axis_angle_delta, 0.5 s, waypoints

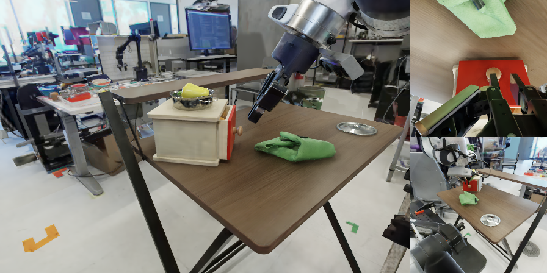R 627 177 96, 39 28 -88, -58 81 0, 21. Camera 352 568 248, 69 -61 -39, -67 -74 -4

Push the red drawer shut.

position: 3.9 2.1 -0.7; rotation: 0.50 -0.50 -0.71 1.4; gripper: 2.0
